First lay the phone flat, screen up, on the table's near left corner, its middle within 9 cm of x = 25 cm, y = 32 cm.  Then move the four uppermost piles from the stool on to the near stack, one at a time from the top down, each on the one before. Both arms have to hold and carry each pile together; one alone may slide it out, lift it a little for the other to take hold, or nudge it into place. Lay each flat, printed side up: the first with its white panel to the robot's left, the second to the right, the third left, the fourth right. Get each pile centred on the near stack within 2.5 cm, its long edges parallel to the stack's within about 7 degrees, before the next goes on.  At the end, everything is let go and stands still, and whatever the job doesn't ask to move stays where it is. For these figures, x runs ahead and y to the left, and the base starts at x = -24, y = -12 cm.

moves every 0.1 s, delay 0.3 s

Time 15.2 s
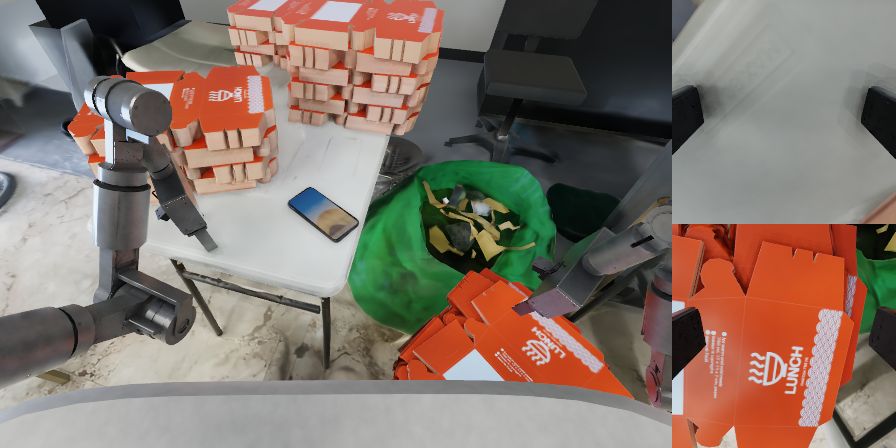C549 R606656327498597523574486566094e638640277 L430639356509599507448499585094e415622307 E500548

L500502500
L500502500
L500503500
L500500500
L500500500
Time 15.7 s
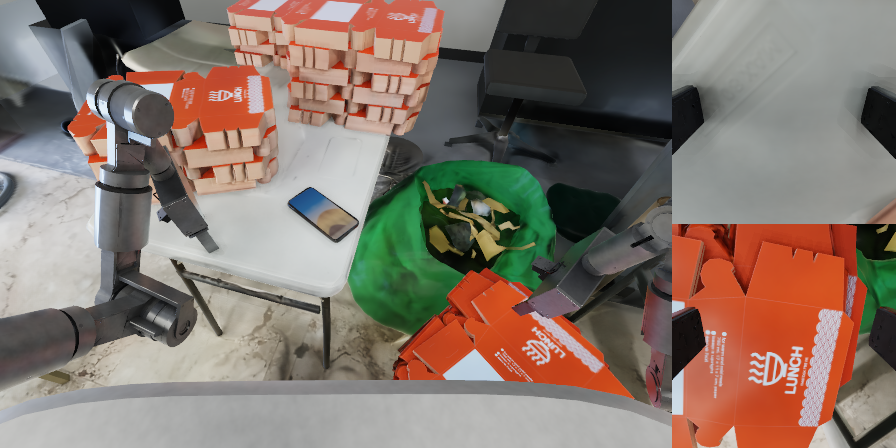C549 R606656327498597523574486566094e638640277 L430640356509599507448499585094e416622306 E500548

L500500500
L500499500
hold
L499495499
L499491499
L499484499
L498477499
Re500500500 L499486500e500491507
L500492500
Re500501500 L500496500e497497503
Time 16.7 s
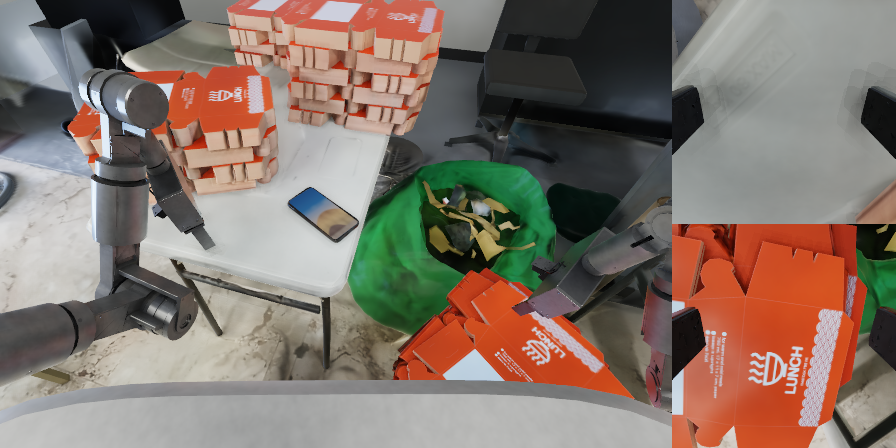C549 R606656327498597523574486566094e638640277 L429635355509599506448499585094e416620308 E500548

L500494500
L499496499
hold
hold
hold
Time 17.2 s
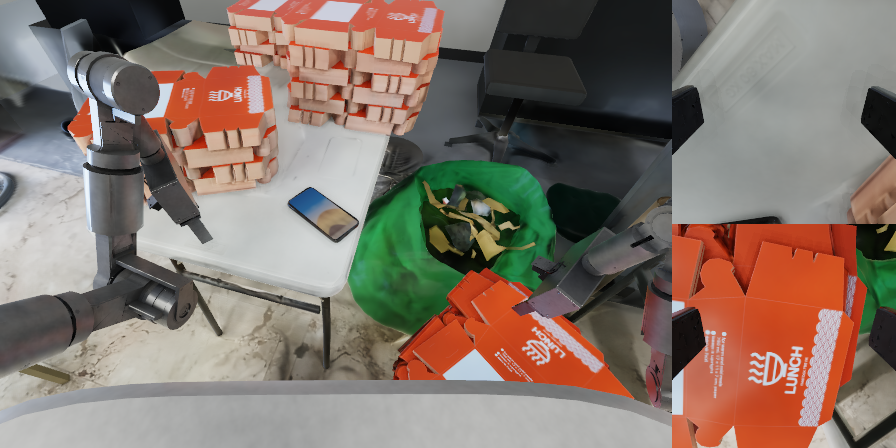C549 R606656327498597523574486566094e638640277 L429630355509599507448499585094e417616310 E500548

L507500501500503500500
L513501501500506500500
L520501501500510500500
L526501502500513500500
L528501502500514500500
L528501501500514500500
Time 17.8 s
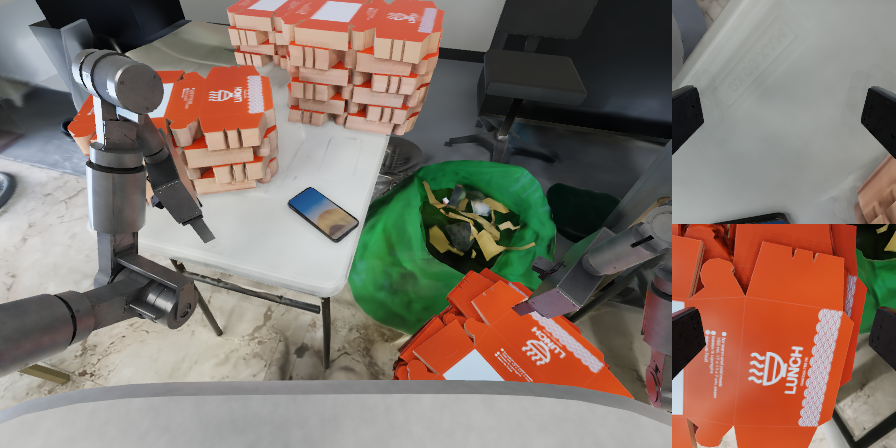C549 R606656327498597523574486566094e638640277 L432630356509599506453499588094e418615311 E500548

L528501501500514500500
L527501502500514500500e496493506
L527501502500513500500e491491508
L527501502500514500500
L527501502500514500500
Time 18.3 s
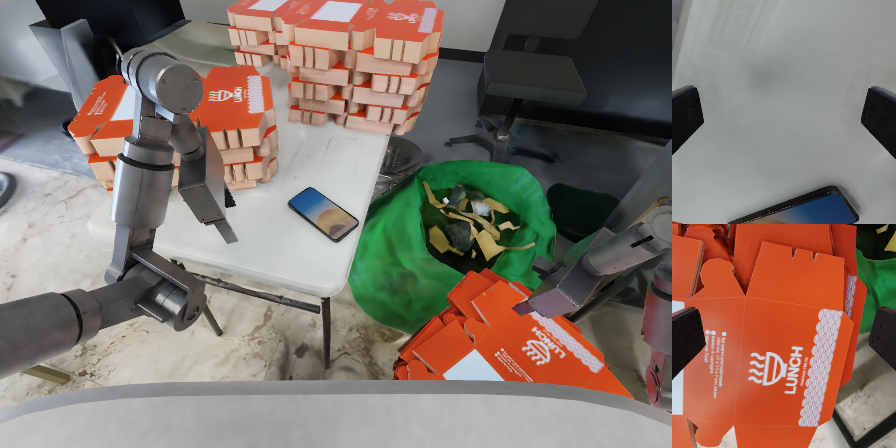C549 R606656327498597523574486566094e638640277 L448630356511599503479499598094e422613312 E500548

L527501502500513500500e495487509
L528501502500513500500e491484511
L526501502500514500500
L527501502500514500500
L527501502500513500500
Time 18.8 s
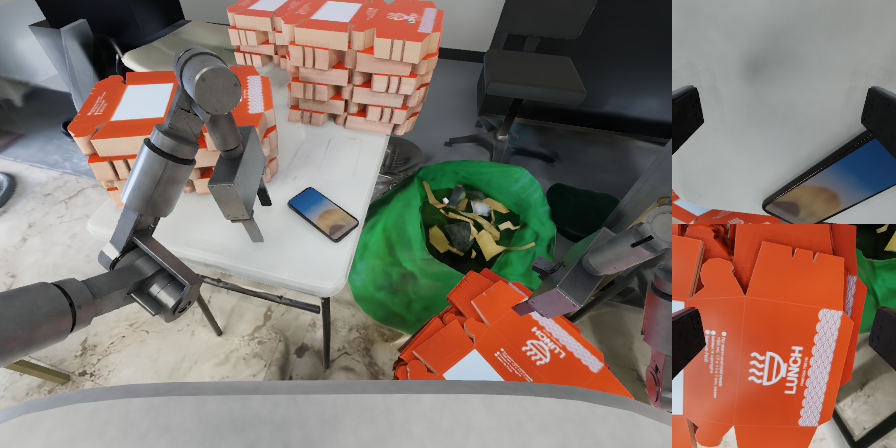C549 R606656327498597523574486566094e638640277 L464631357511599500505499600094e421606316 E500548

L528500502500513500500e499478510
L528500502500514500500e498475512
L526500502500514500500
L527501502500513500500
L528501501500513500500
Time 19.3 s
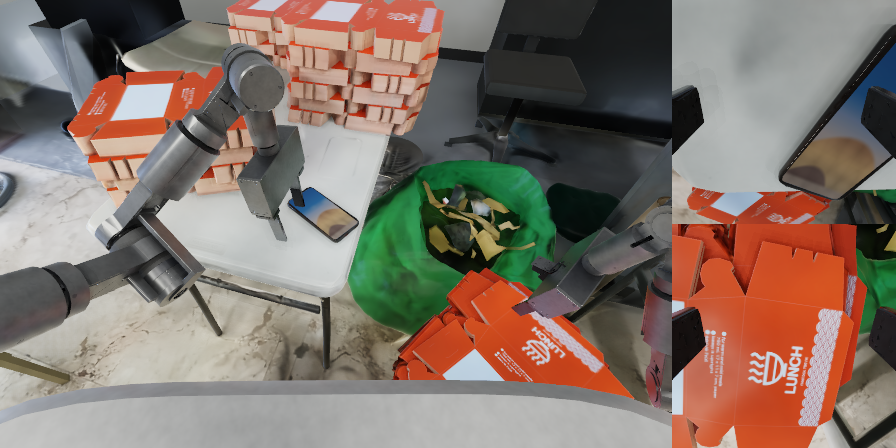C549 R606656327498597523574486566094e638640277 L479632358511599497531500595094e423597320 E500548

L528500501500513500500e512474505
L528500502500514500500e512471505
L527500503500514500500
L526502501500512500500
L525503500500511500500
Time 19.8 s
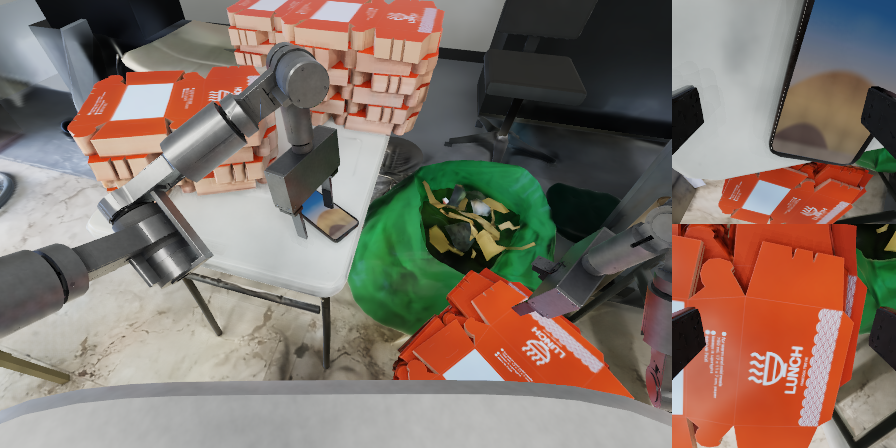C549 R606656327498597523574486566094e638640277 L492633360509599494555500584094e430586322 E500548

L516508499500507500500
L507513499
L502509499
L500503499
hold
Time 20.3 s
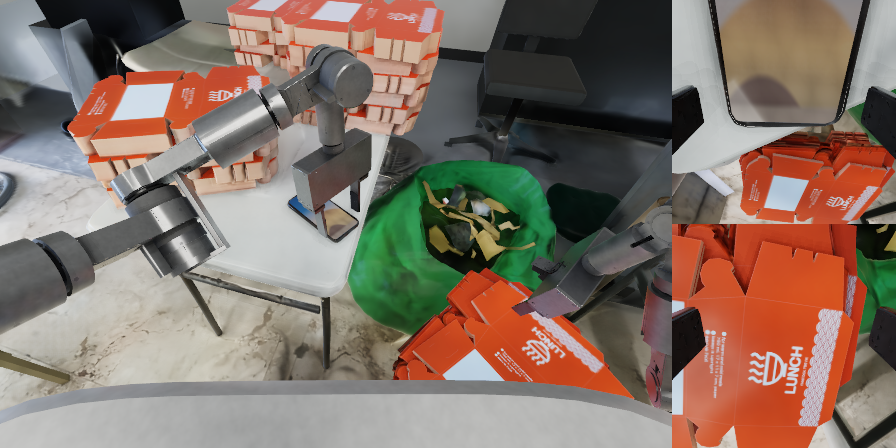C549 R606656327498597523574486566094e638640277 L504635360508599493570500572094e439577321 E500548

hold
L500501501
L500502501
L501503500
L500503500
L500503500
L500503500
L500503500
